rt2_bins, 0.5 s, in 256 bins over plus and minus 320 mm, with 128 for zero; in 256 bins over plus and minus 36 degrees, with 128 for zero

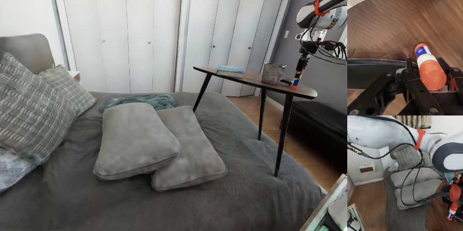R 448 -467 42, -1 1 -100, -21 98 1, 39. Camera 66 637 239, 71 -54 -45, -58 -81 6

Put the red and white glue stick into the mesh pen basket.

0 128 128 128 127 128 129 255
